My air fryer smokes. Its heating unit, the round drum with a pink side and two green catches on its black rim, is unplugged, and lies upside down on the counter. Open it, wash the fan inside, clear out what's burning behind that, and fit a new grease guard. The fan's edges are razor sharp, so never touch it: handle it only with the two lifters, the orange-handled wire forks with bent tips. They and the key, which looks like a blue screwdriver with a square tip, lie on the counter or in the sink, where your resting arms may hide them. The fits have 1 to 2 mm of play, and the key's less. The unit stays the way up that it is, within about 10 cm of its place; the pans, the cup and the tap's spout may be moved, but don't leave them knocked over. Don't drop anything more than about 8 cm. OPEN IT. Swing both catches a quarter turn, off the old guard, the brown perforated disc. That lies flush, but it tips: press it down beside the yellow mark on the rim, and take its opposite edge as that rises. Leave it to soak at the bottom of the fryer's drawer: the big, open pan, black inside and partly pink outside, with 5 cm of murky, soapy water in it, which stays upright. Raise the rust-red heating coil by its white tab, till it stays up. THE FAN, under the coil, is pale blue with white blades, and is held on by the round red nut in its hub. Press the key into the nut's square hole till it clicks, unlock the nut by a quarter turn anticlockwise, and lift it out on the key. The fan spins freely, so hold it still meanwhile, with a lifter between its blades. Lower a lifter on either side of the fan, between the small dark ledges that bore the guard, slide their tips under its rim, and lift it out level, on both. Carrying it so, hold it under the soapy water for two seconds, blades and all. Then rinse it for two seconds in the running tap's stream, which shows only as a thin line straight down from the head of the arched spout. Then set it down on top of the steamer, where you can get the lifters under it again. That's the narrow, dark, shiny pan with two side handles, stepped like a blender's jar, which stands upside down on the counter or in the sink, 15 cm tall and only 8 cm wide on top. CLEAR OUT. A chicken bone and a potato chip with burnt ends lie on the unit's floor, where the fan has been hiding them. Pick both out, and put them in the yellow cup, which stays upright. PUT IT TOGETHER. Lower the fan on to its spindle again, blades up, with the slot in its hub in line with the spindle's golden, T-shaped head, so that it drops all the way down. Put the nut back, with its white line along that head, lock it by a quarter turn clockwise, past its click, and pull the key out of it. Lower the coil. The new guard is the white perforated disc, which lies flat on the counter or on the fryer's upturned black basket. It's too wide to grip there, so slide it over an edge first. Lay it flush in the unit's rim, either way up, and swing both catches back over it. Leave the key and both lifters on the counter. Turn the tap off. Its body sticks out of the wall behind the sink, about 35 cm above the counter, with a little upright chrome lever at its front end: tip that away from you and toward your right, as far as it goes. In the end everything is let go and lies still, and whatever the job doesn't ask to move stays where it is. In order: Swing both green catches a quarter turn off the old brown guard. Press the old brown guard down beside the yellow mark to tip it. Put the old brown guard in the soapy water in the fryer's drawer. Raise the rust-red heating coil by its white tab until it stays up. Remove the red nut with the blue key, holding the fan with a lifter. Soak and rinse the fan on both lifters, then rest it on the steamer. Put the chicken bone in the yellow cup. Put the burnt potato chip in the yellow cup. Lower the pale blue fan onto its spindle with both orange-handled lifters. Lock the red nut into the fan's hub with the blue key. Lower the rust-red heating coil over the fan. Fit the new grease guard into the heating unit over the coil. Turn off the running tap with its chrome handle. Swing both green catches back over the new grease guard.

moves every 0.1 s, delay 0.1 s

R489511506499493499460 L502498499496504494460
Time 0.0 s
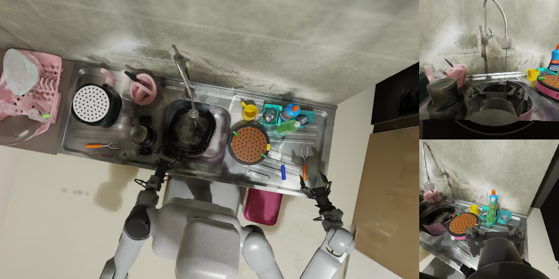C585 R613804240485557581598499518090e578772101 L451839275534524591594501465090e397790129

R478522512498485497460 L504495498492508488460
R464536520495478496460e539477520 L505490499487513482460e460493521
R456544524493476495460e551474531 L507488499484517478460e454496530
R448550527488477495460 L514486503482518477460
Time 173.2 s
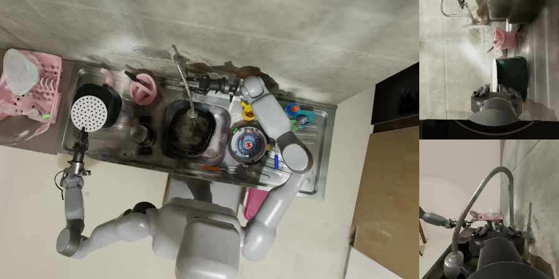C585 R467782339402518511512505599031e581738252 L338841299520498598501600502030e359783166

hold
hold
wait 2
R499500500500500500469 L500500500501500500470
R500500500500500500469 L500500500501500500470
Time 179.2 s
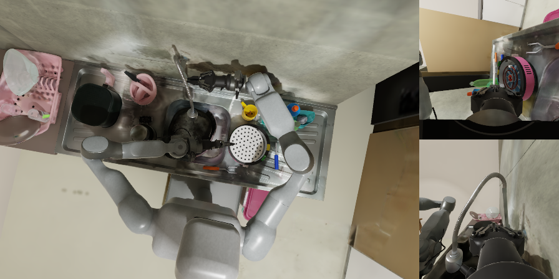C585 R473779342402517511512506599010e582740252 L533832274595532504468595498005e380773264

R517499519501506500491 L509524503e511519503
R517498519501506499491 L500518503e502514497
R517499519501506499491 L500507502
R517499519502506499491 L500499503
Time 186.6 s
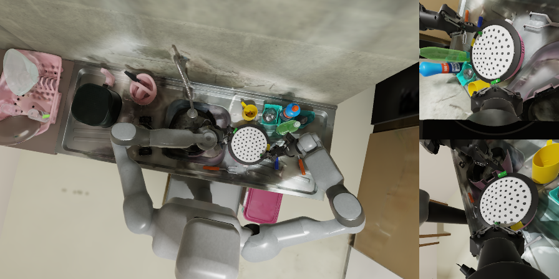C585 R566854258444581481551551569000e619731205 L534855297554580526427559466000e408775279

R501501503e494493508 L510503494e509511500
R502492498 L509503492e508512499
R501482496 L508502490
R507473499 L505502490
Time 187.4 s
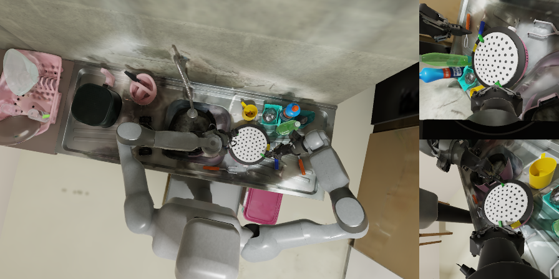C585 R570842259444580481550552569000e617724202 L538854293554580526427560466000e412778280

R507495503 L501486502
R502499501 L495475501
L489469497
L486471494
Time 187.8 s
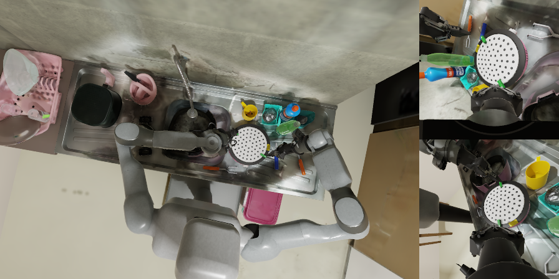C585 R572840260444581481551551569000e616721202 L537848292553581525427559466000e411778279

Re495492505 L487475492e485498495
Re495492505 L492486495e491504496
R503500500 L499495498
L501502499
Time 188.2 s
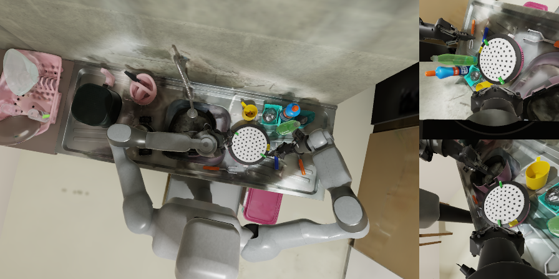C585 R572839260444581481551551569000e615720203 L532840291553580526427559466000e405775278

hold
hold
hold
hold
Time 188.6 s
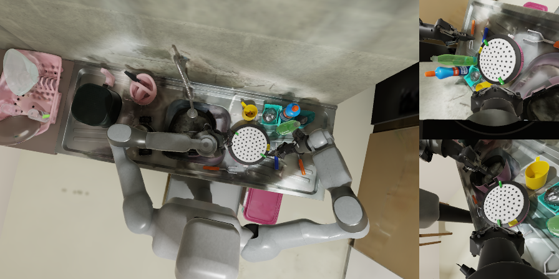C585 R572839260444581481551551569000e615719203 L532840290554581526427559466000e405776278

hold
hold
R505493496500500500540 L493494495500500500540
R511485493500500500540 L485488490500500500540
R516477490501500501540 L478480485500500500540
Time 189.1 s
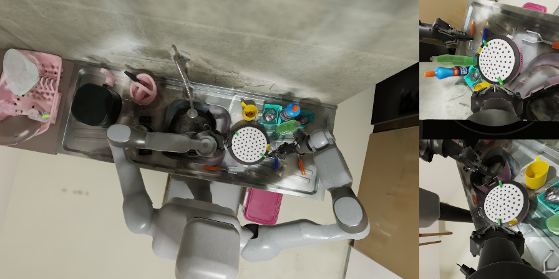C585 R574838259444581481551551569017e615718202 L531839289553581526427559466016e404775278

R518473488501500501533 L476476482500500500533
R516477491501501500520e499488482 L480479484500500500521e479499490
R512481493500501500511e498489487 L485483487500501499511e483503490
R506490495 L493491492
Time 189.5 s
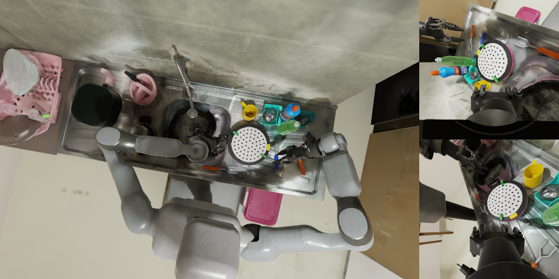C585 R580829255444581482551551569058e615715195 L522832284553581526427559466058e396773275

R502497499 L497497497
L500500498
hold
hold
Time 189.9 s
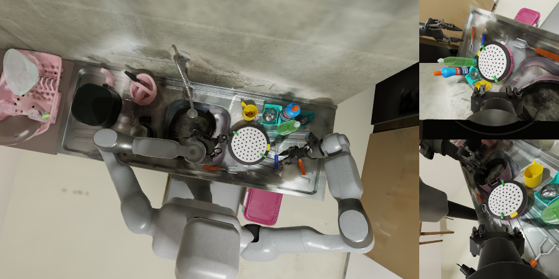C585 R581827255444581482551551569060e615714193 L521830283554580526427560466059e394773273

hold
hold
hold
hold
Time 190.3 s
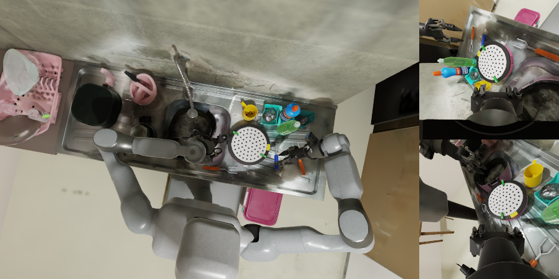C585 R581827255444581482551551569060e615714193 L521830283554580525427559466059e394773273

hold
hold
hold
hold
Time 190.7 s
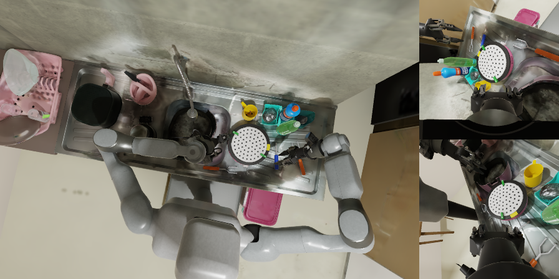C585 R581827255444581482551551569060e615714193 L521830283554580525427559466059e394773273

hold
hold
hold
hold
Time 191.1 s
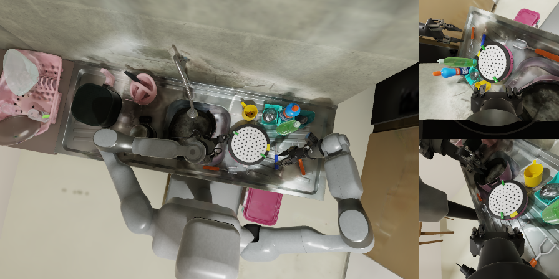C585 R581827255444581482551551569060e615714193 L521830283554580525427559466059e394773273

done
